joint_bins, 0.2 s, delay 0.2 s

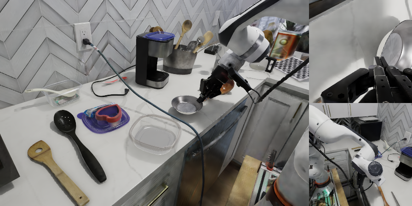R joints -10 -10 -33 -142 36 122 -33, 392 -202 54, 30 48 -82, 44 69 57, 3. Camera 152 509 476, 47 -70 -53, -80 -59 6

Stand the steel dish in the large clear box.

128 115 143 118 126 133 144 0
